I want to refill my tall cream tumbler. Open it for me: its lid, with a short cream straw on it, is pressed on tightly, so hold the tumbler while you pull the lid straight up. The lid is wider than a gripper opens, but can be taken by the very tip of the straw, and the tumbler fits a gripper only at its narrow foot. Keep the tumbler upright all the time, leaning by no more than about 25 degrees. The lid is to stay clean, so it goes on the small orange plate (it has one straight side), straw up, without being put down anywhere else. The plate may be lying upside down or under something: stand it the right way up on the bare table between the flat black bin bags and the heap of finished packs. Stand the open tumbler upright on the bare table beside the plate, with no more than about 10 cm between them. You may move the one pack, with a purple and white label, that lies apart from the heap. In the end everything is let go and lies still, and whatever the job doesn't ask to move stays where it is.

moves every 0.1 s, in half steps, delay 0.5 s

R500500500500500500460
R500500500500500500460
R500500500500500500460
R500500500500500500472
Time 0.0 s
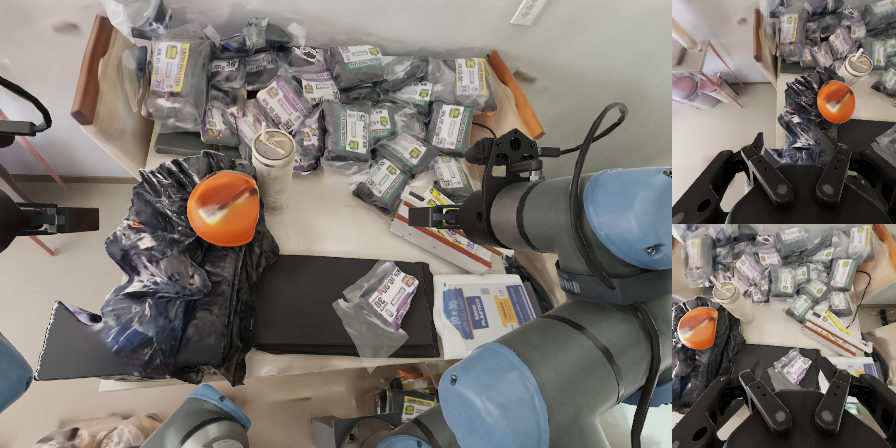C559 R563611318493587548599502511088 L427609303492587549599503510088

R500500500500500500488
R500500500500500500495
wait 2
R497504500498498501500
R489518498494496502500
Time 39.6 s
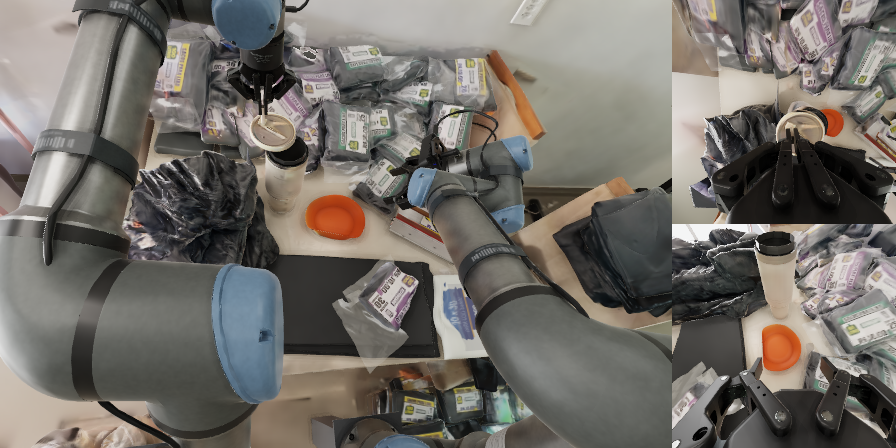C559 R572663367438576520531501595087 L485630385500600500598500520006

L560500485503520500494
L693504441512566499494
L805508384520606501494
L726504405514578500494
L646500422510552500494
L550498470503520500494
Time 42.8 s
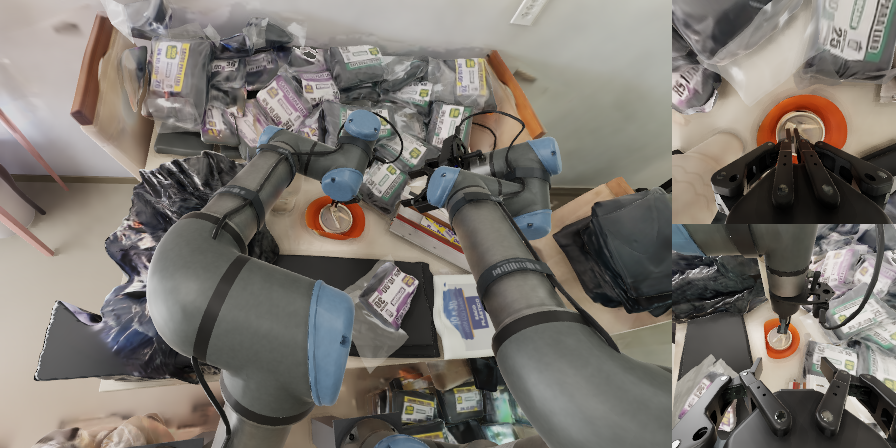C559 R573662366439577520531500595087 L537701376500600500588500452006

L498498501500500500522
L498498501500500500522
L501498502502500499511
hold
hold
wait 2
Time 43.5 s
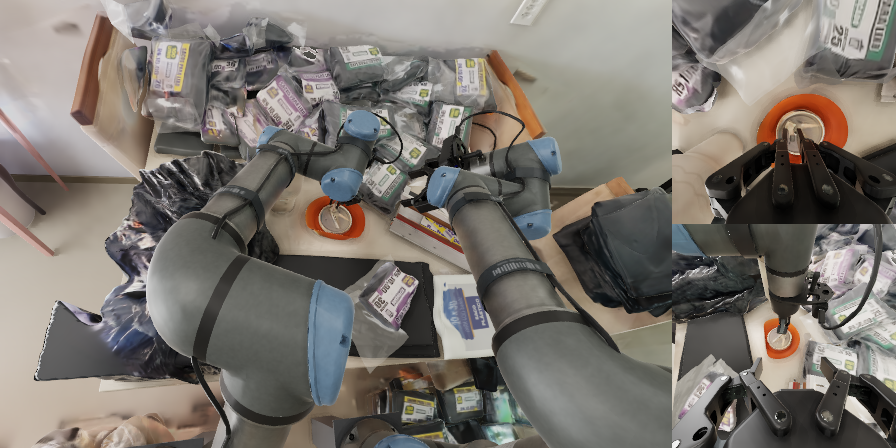C559 R573662366439577520531500595087 L537701376500600499588500452028

L504460499
L512372496
L517288486
L515300480
L506390484
L503472493
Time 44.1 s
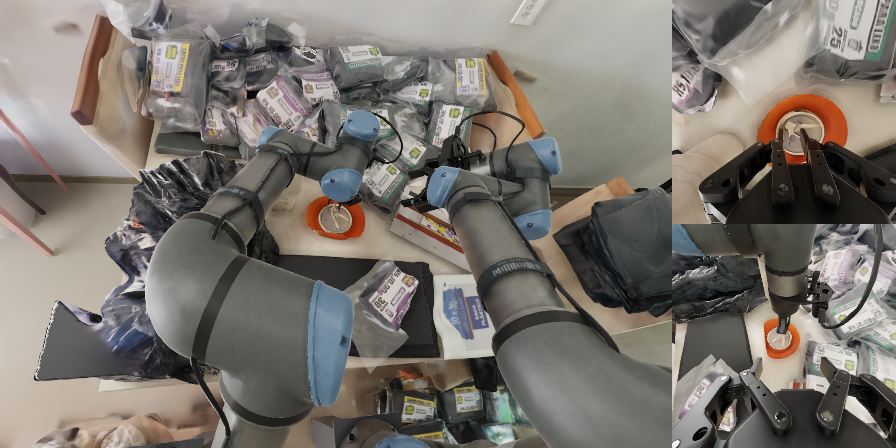C559 R573662366439577520531500595087 L537700376500600500588500452028

hold
hold
hold
hold
hold
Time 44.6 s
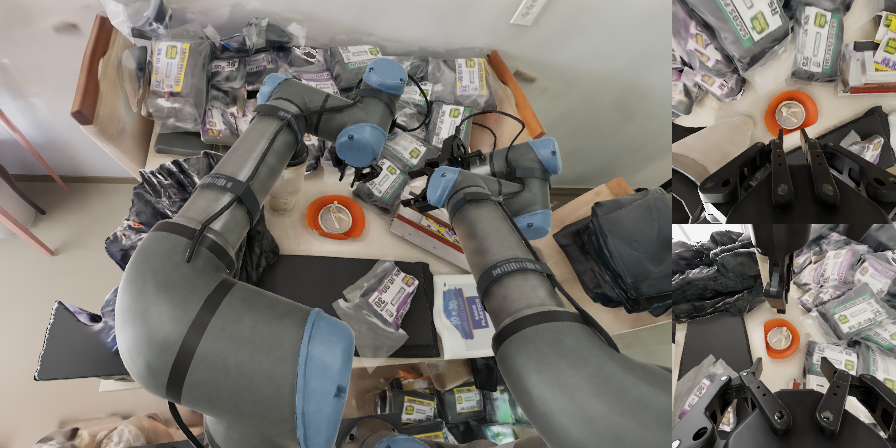C559 R573662366439577520531500595087 L539669373500600500588500452028

hold
hold
hold
hold
hold
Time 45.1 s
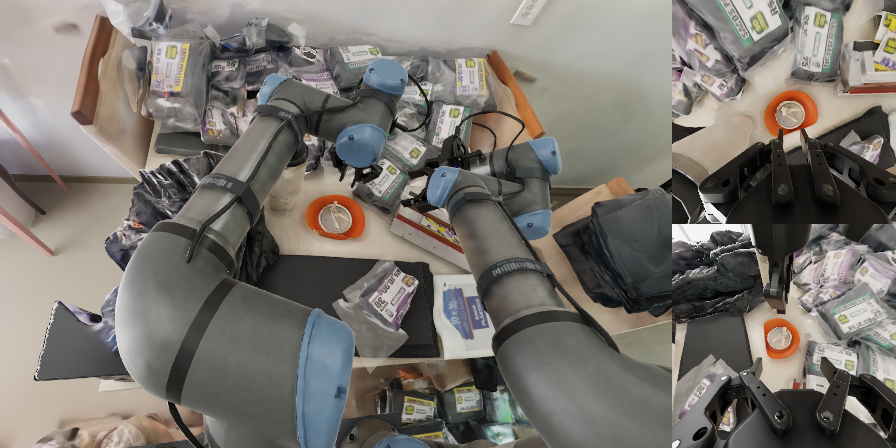C559 R573662366439577520531500595087 L539669373500600500588500452028

hold
hold
hold
hold
hold
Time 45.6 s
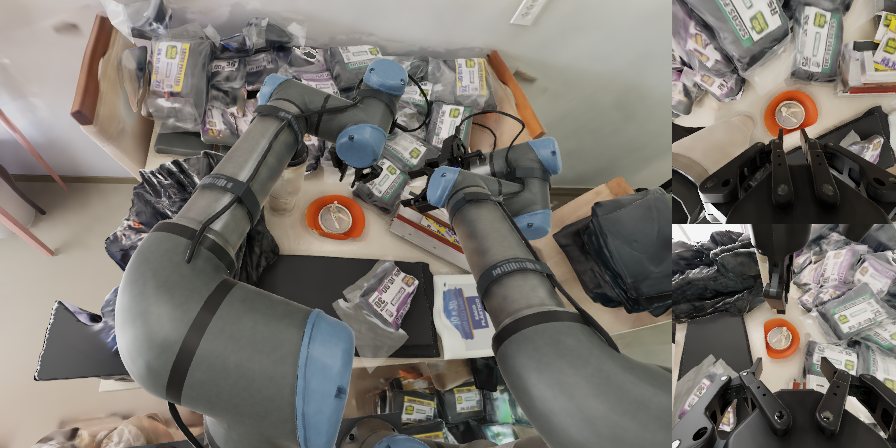C559 R573662366439577520531500595087 L539669373500600500588500452028

done
